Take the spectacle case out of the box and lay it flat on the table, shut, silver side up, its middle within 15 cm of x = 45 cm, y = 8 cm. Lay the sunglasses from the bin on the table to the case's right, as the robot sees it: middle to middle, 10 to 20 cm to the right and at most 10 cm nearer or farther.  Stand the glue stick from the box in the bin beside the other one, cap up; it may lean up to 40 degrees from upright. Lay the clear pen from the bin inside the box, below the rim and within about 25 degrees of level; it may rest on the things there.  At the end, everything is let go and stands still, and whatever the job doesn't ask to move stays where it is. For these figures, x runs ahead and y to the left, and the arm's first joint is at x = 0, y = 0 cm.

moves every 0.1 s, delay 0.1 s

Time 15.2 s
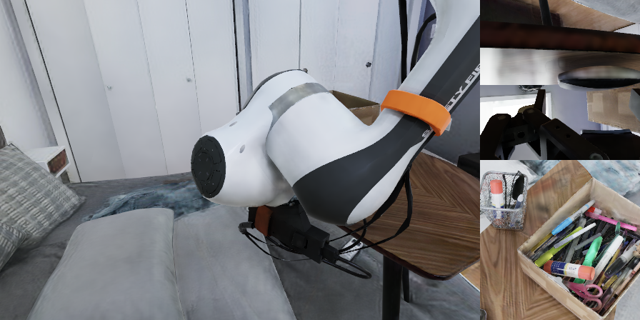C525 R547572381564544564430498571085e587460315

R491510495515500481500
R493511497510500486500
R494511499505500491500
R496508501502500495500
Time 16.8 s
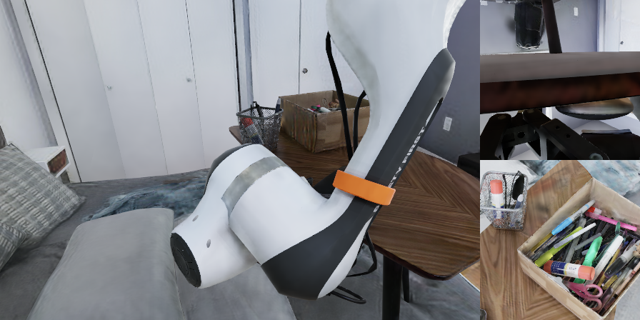C525 R544575379570517569430500571085e572474322

R501499500500500500460
R501499500500500500460
R501499500500500500460
R501500500500500500460
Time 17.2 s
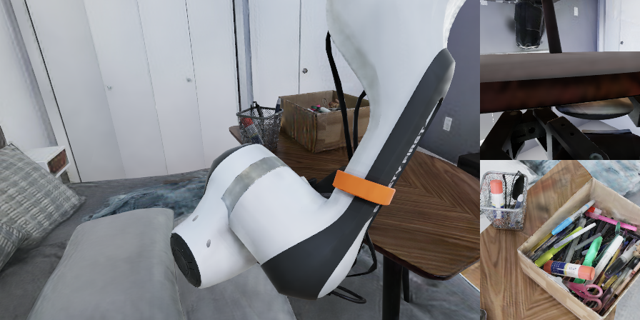C525 R544575380570517569430500571068e572474322

R501500499500500501460
R501500499500500501460
R501500499500500500460
R501500499
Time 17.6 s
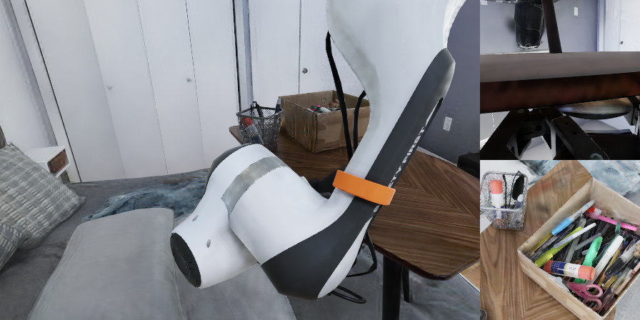C525 R544575380570517569430500571063e573473321

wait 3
R501486499
R501472499
R501458499
R501449498
R504459497483497485490
R506474495467493469490
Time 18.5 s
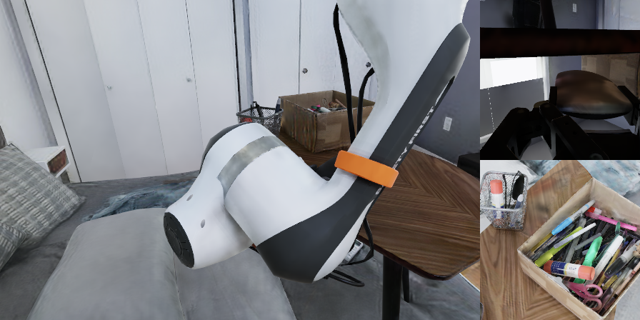C525 R542565381570516570429502570063e575470319

R508487495455490457490
R508496495450489451490
R507499496448488449490
R506499497447488448490
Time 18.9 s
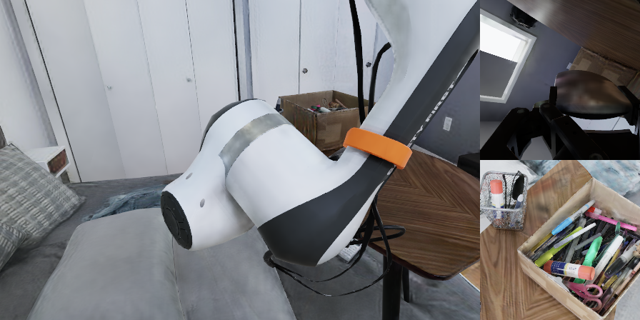C525 R543561380570517570433549555063e578467317

R505498498447487447490
R504497498447487447490
R503496499447486447490
R502496500447486447490
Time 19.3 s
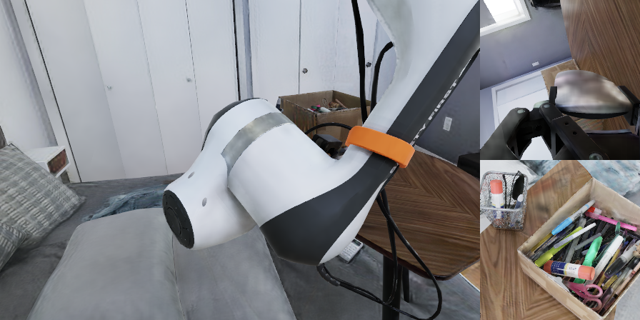C525 R544562380570518569475597500063e578466317

R501496500447485446490
R501496501447485446490
R501497500447485446490
R501497500447486447490
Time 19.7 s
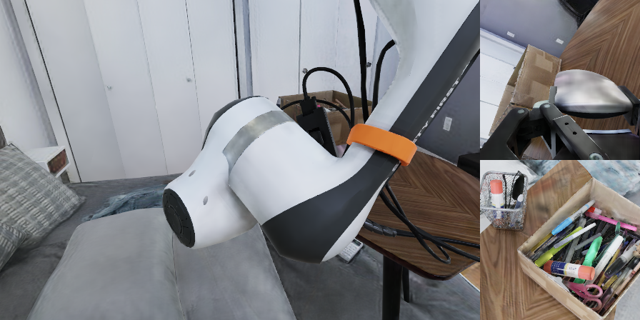C525 R544561379570517569530581449063e579466318

R501498501447486447490
R501498501447486447490
R501508502467491458490
R501516502486495470490
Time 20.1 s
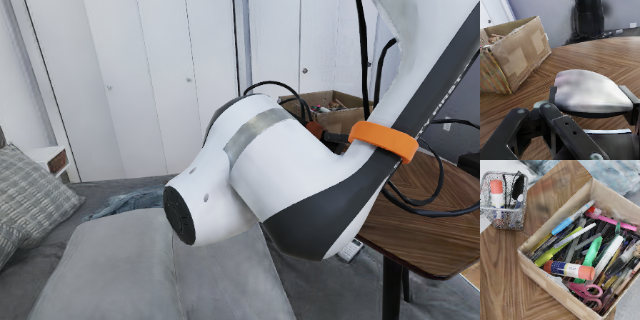C525 R544560379570517569567519428063e579467319

R500518501498498481490
R498522501504499487490
R496520502507500490490
R494516503508501492490
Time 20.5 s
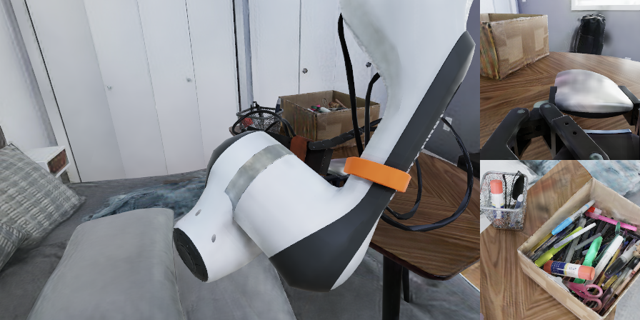C525 R546564379570508571571499430063e576471322

R494514502509501495490
R493510502507501497490
R494509502506501499490
R494508502505501500490
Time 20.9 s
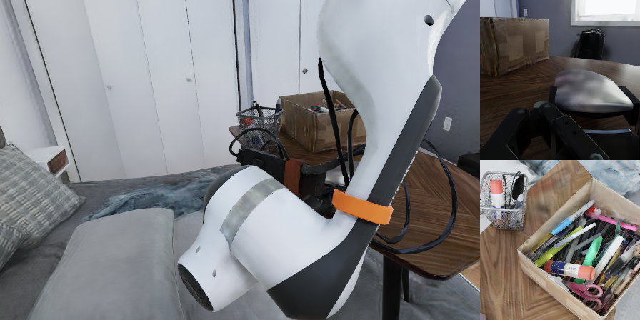C525 R546569380570498571571496430063e570479325

R495508502504500501490
R495508501504500501490
R495506501504500502490
R495504501504500502490
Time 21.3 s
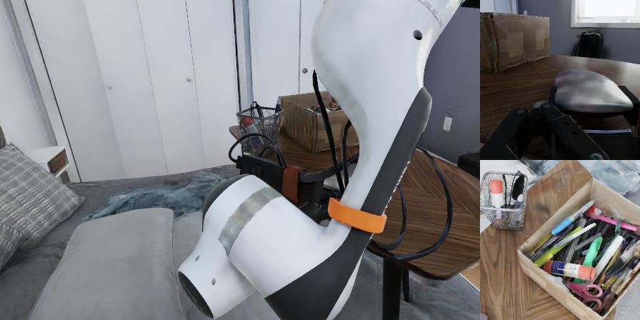C525 R546571380570497571571496430063e569481326

R495502501504500502490
R495501501504500501490
R495501501504500501490
R495501501504500501490
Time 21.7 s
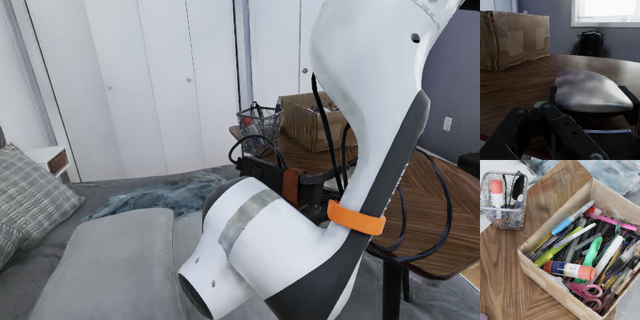C525 R546572380570497571571497430063e568481326

R496501501503500501490
R497501500
hold
hold
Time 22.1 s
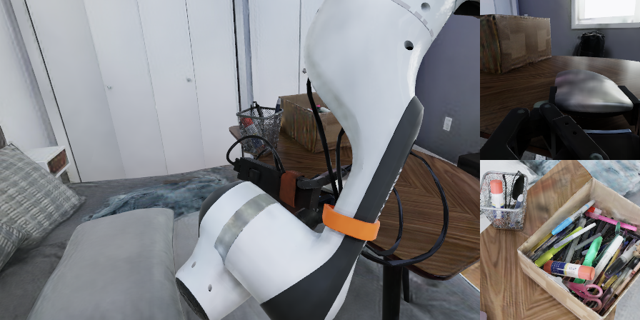C525 R545572380570496571571499430063e567482326

hold
hold
hold
hold
R501500500500500500520
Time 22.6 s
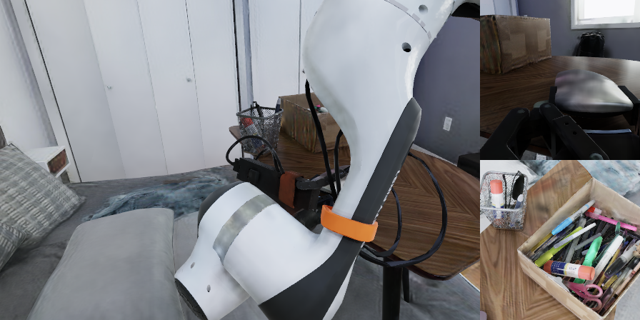C525 R544572380570495571571500430063e567483326

R501500500500500500520
R501500500500500500520
R501500500499500500512
hold
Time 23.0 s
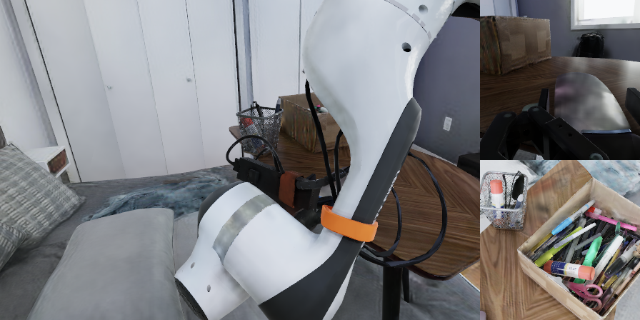C525 R544572380570495571571500430081e567483326

hold
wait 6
R500486501499501502500
R500471502500501503500
R495461510501505515500
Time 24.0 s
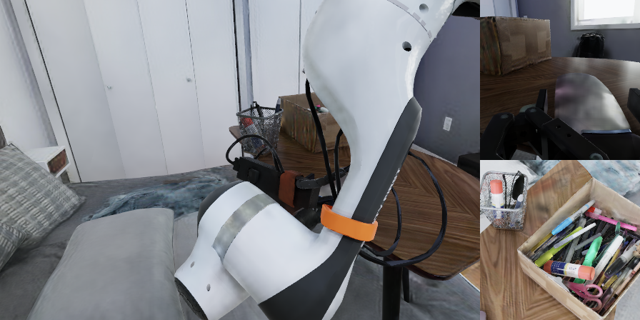C525 R544571380570495571571500429083e568481326

R492456517501508527500
R488456523501512538500
R487457527503514545500
R485460529504515547500
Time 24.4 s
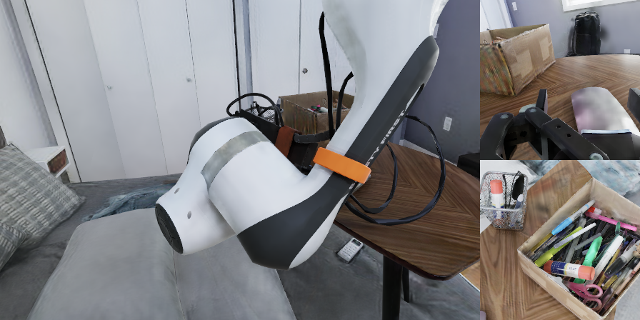C525 R541559386574511566564517425083e575472322

R483465529504515548500
R482471529504515548460
R480475529504515547460
R479480530504516547460
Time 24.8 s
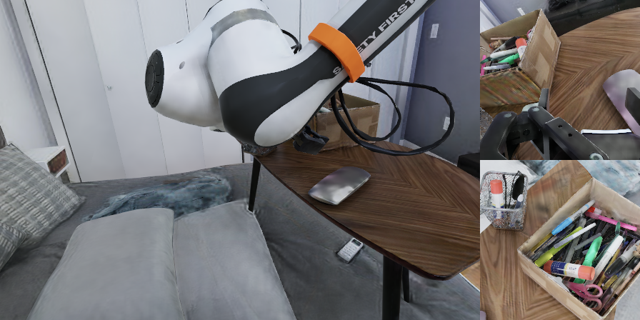C525 R537549395571540558542542420079e585463318

R478483531504516547460
R477485532504517547460
R477486533504517546465
R477485534504517546474
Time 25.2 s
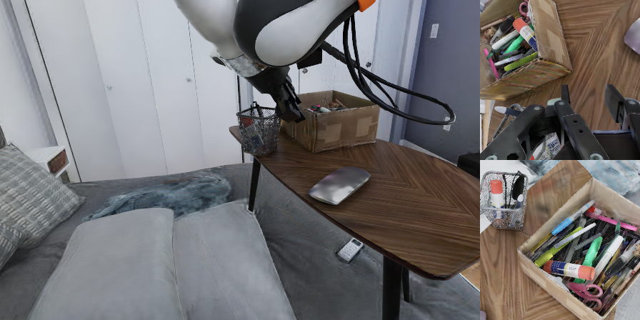C525 R529541407549571551501557418037e595457313

R477485534504517546484
R478485535503517546493
R480486534503517545500
R481492534503517545500
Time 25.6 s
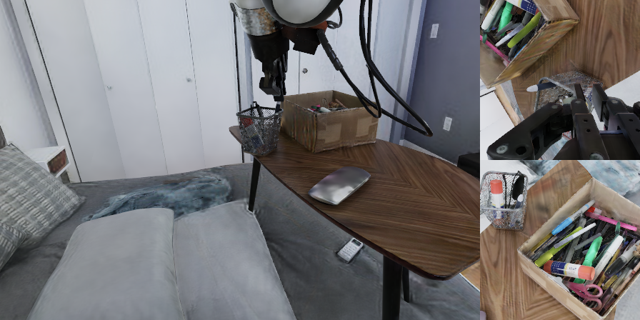C525 R521535419517586549463551423016e600454311

R481498534503517544500
R480508535502516544500
R479515537501516545500
R479521535500515541500
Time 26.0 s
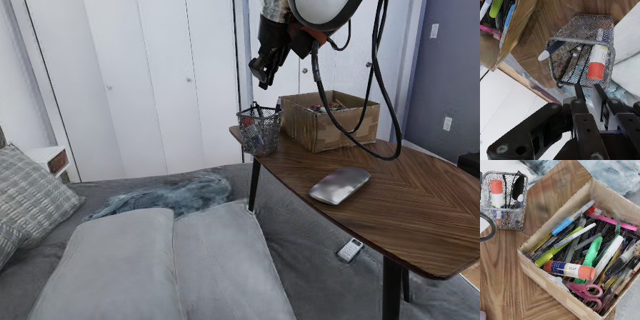C525 R514532431484583553433530432016e604454313

R479526534499514538500
R483524526498510529500
R486520519498507521500
R490515510498505512500
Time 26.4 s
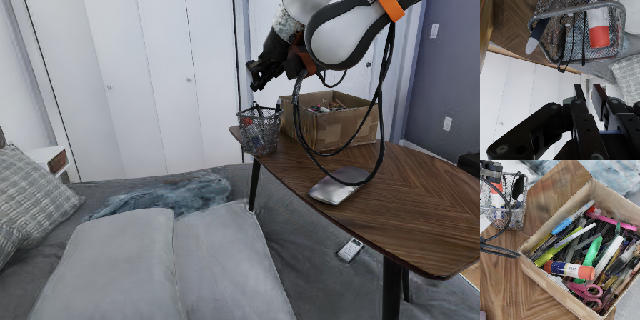C525 R509536441461572558419504441016e605458321

R492510505498503506500
R494506502498502503500
R495505501
R497505502
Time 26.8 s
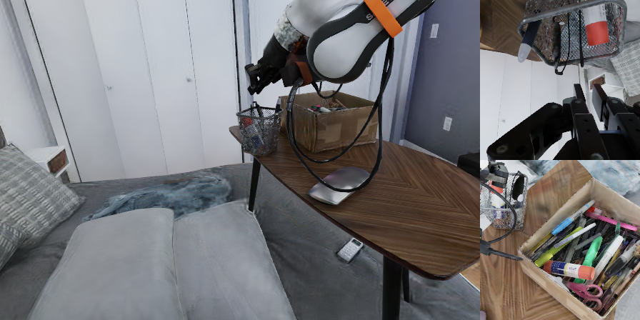C525 R508537442457569558418498442016e605459324

R497506502
R497506502
R498505502
R499504503
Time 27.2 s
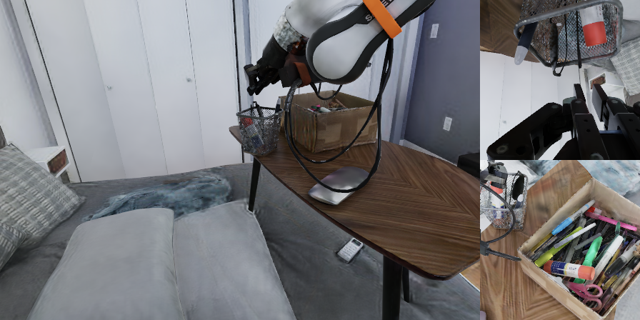C525 R507538442457569558418496443016e604460324

R500502503
R500501502
hold
hold
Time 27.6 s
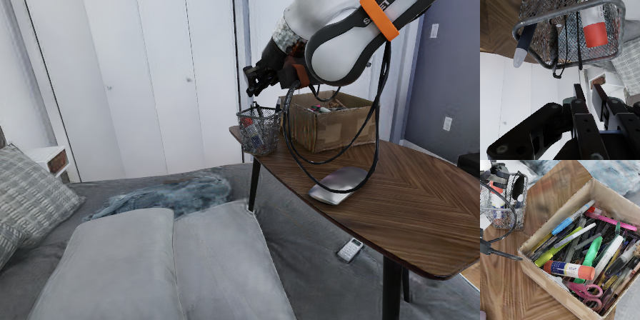C525 R507539443457569558418496443016e604460325

hold
hold
hold
hold
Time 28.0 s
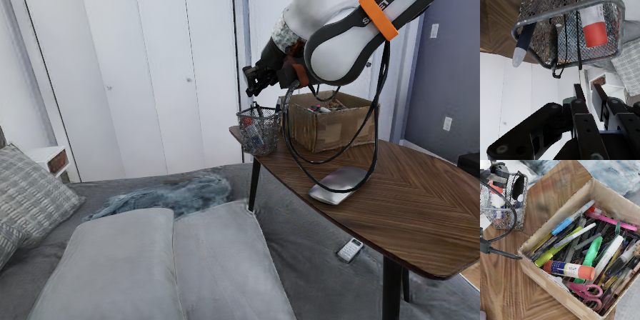C525 R506539443457570558418496443016e604460325

R500504502
R499509504501501499500
R497514506
R495517506
R493518506
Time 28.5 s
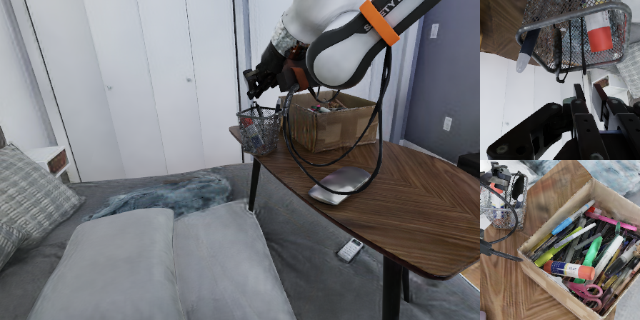C525 R507541443459570559417498444016e603461326

R493517506
R493514505
R494509504
R494507503
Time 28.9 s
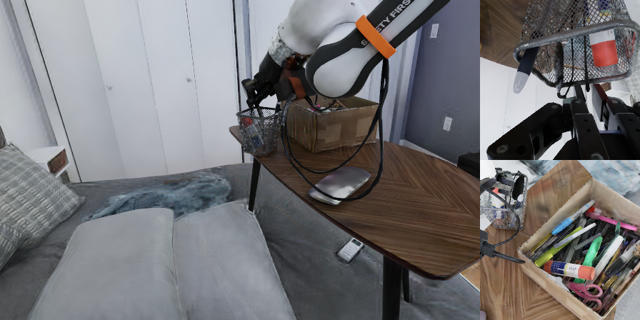C525 R506546444461571558417499445016e601463328

R494507503
R494508503
R494509503
R494508502500498502500
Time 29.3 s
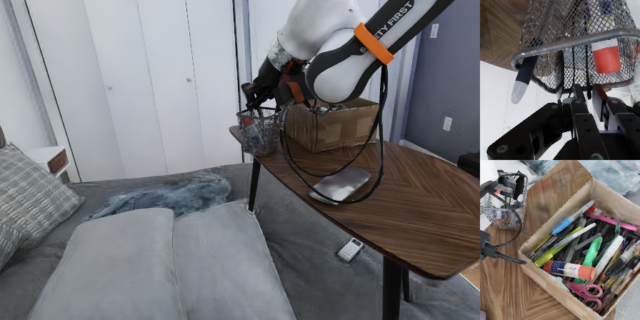C525 R506548445461571559416499445016e600464329

R495505502500498502500
R495502502501498503500
R495500501501498503500
R496500501501498502500
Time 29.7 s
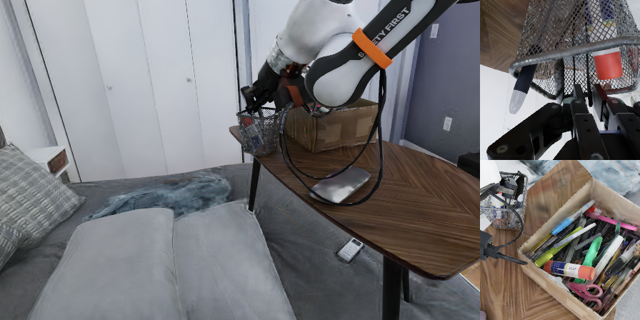C525 R506551445460571558417499445016e600465330

R496500500
R497500501
R498500500
hold
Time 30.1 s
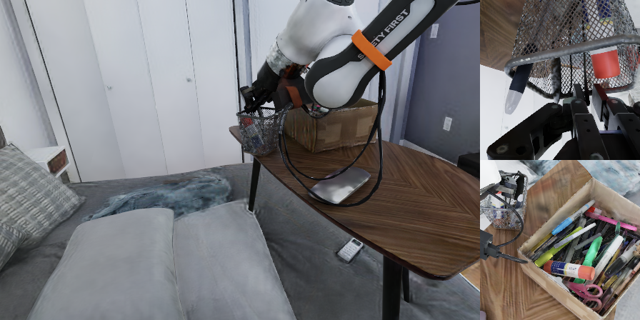C525 R505550445459570558417498444016e599465331

hold
hold
hold
R501500501500500500484
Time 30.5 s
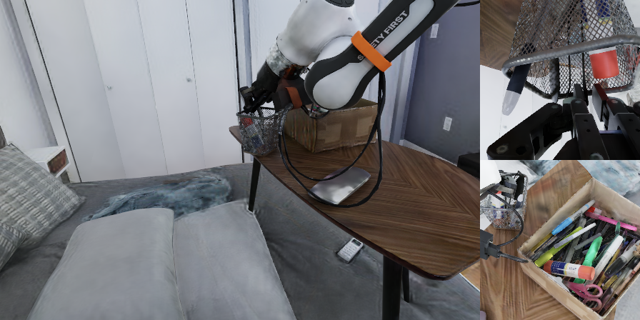C525 R504551445458570558417497444016e599465331

R501500500500500500484
R500500500500500500487
hold
hold
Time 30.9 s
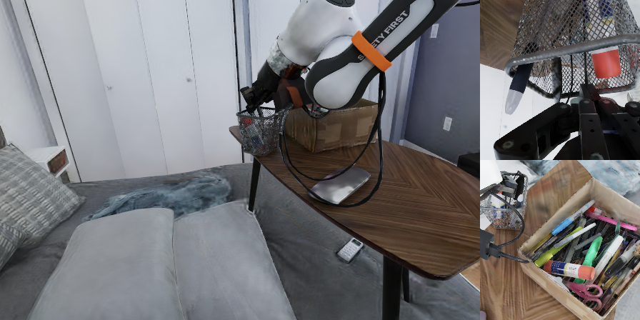C525 R505550446458570558417498444003e599465331

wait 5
R498494497506500496497
R496487495512501491497
R495481492517502488497
R495475490519503486497
R499454493514504491497
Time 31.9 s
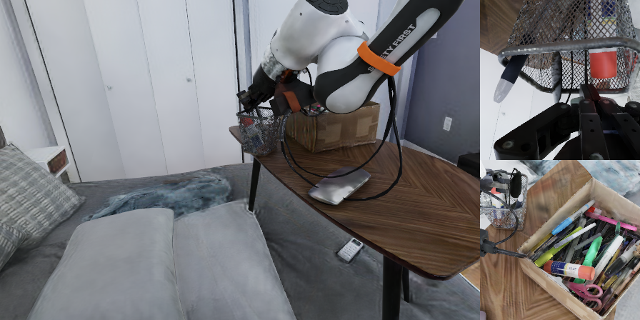C525 R503550444463566565420513442003e594465327

R503436499509505495497
R507422501504505498497
R511419500502504499497
R513425495499503498497
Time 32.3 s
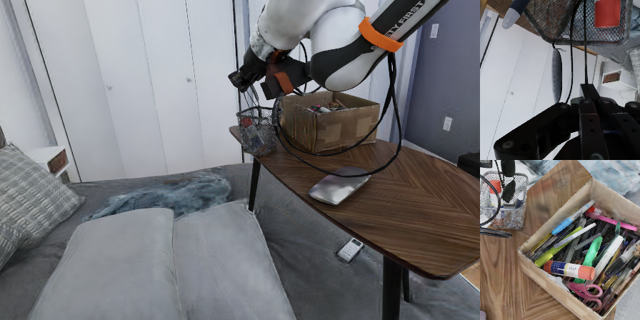C525 R500533444467560573419522445003e593461320

R515432492497502497497
R527459485492504494497
R538483478488505492497
R537500478488505492497
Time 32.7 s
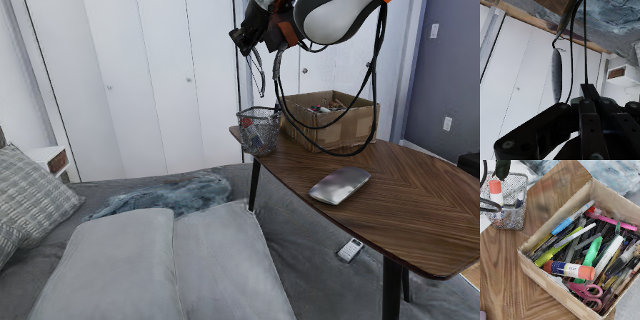C525 R503514444470561573419523447003e598456314

R541513473486504492497
R544520470485505492497
R547522468484505491497
R549521465483506491497
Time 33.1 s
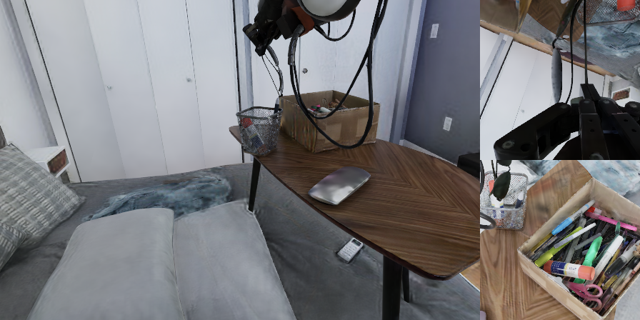C525 R514515441479572566418524448003e602453309

R550519464483506491497
R548518463483505492497
R548519463483505492497
R548521463483505491497
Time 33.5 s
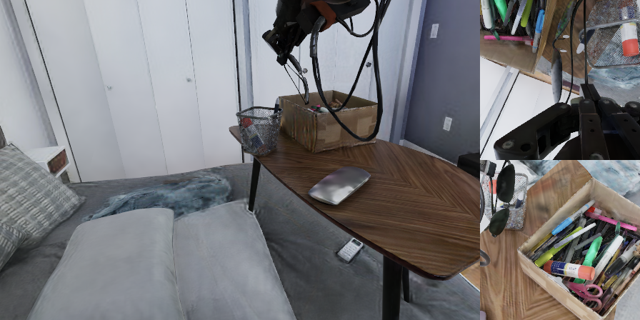C525 R525520435489582557417524449003e605452306

R545521465483505492497
R544523465483506492497
R543525466483506492497
R540525467483506492497
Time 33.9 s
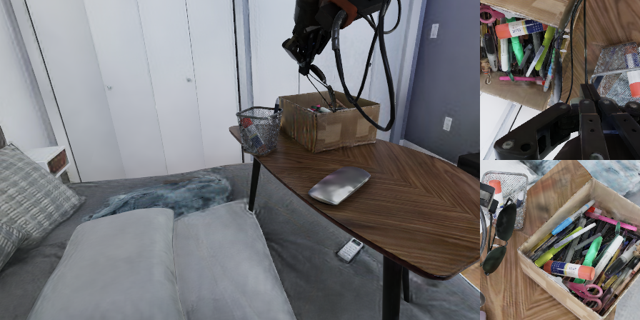C525 R538526428501590543416524451003e607451303

R539528468483506492497
R538530468483506492497
R535530470483505493497
R533533472483506493497
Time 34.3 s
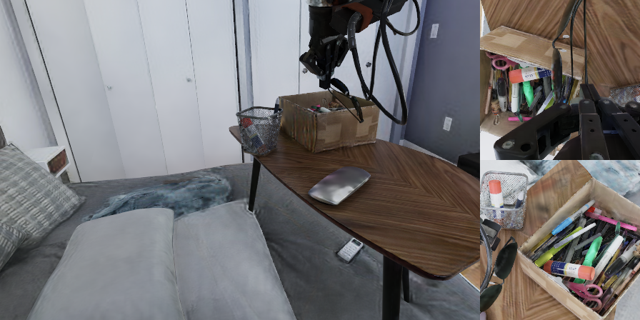C525 R549534421512595529416525452003e607451304

R532536474483506493497
R529536475483506493497
R528538476483506493497
R528538476482506493497
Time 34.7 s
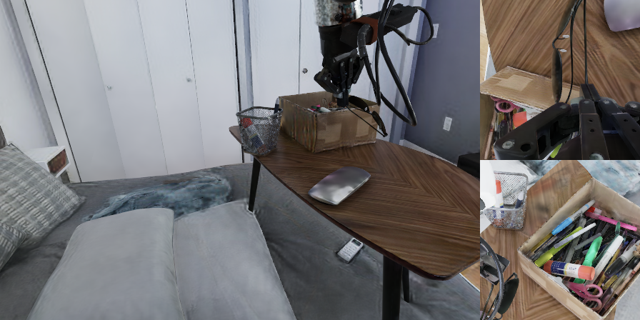C525 R558544416521597514416525453003e606452307

R526536477483506493497
R526536478483507493497
R526535478483507493497
R524533479483507493497
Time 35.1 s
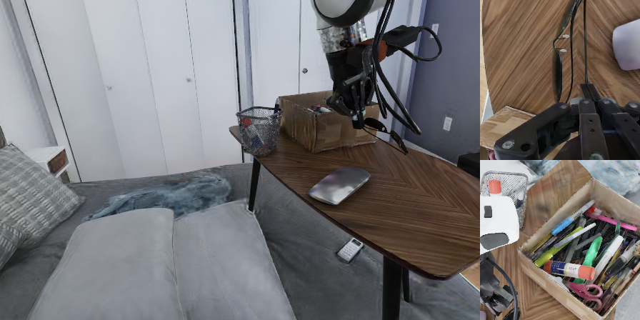C525 R567556410530595498415526453003e604454312

R521530482485506494497
R516526485487506495497
R512521487489505496497
R510516488490505497497
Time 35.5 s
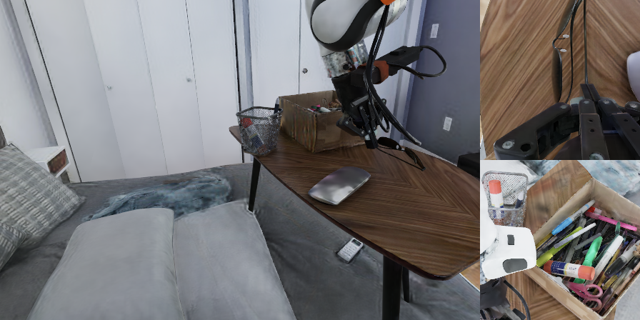C525 R573566406537592486415527454003e602457318

R507510490492504498497
R504507492494503499497
R501506493496503500497
R500506493496503501497
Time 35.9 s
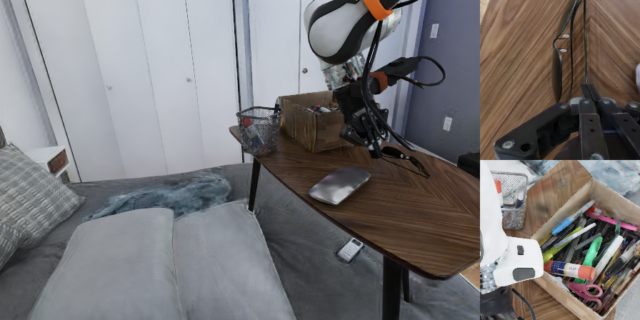C525 R576571405539590480415527454003e600459321

R500506494497503501497
R500507494497503501497
R499508495498502501497
R499506495498502501497
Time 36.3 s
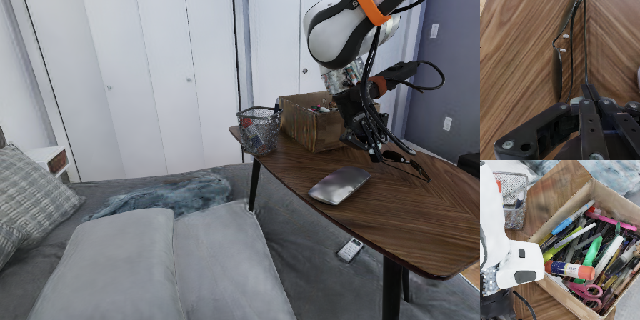C525 R576573404539589479415527454003e600460322

R498504496498502502497
R499501496499502502497
R498500496499503502497
R499499496499503502497
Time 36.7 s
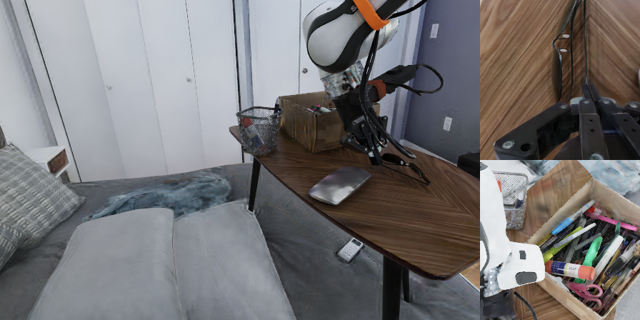C525 R576574404540589479415526454003e599460323

R499499496499503502497
R500499497
R500498497
R500498498
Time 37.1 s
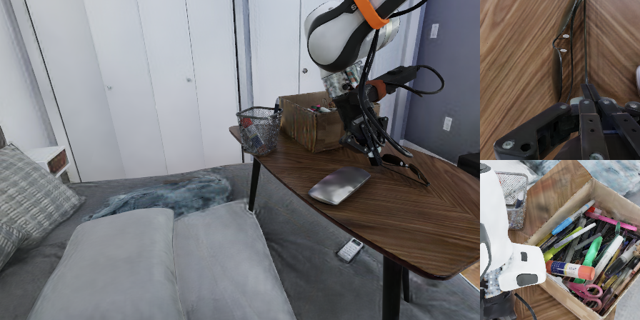C525 R576575404538590477414525455003e599460323

R500498498
R500498498
R500498498
R500498498
R501498498
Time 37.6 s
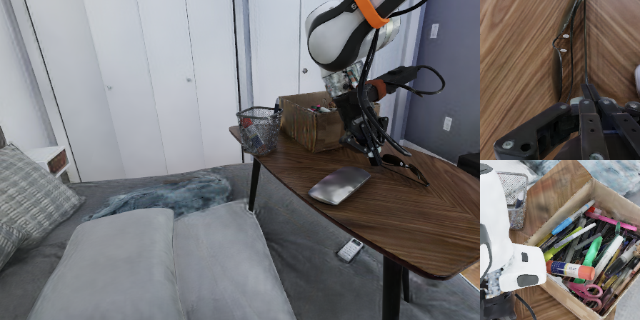C525 R576575404537590477414524456003e600460323

R501499498
R501500498
R501500498
R501500498
R501500498
R501500498
R501500498
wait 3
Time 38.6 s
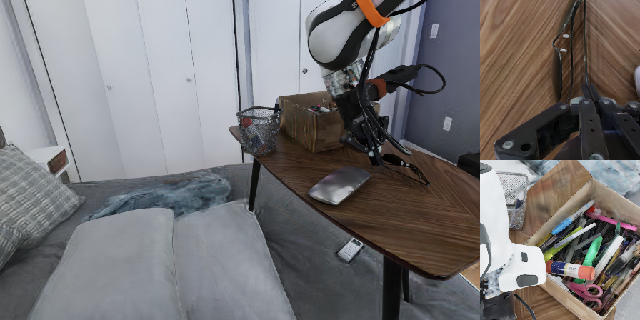C525 R576574403537590477414524456003e600460323

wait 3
R500500500500499499514
R499501500500499499511
R499501500500499499509
hold
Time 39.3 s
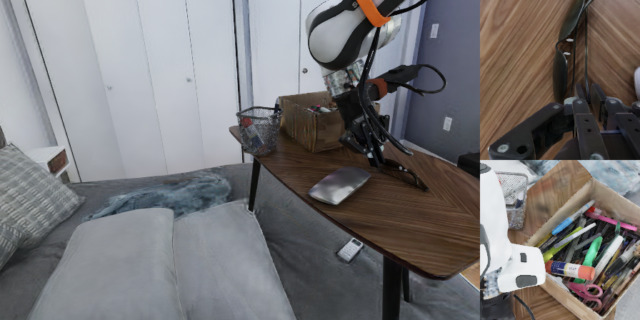C525 R576574403537590477414524456014e600460322

hold
R501501502
R501501502
R501501502
R501501502
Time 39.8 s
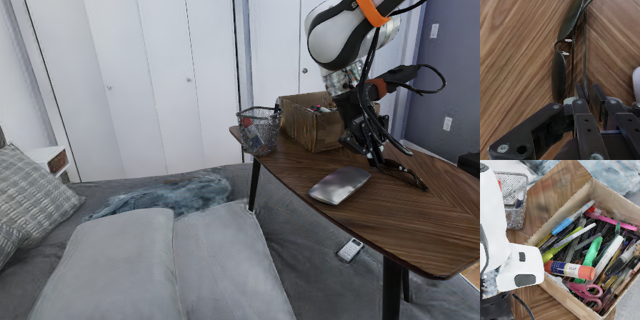C525 R575574403538590477414525455014e600460322

hold
R497485501501501500500
R493470500
R481459509510507501500
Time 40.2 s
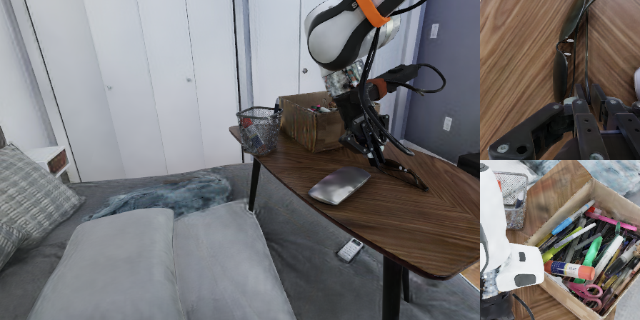C525 R576573403538589477414525455014e600460322

R469452518519512501500
R460452525527517502500
R456455529531520502500
R454459533534522502500
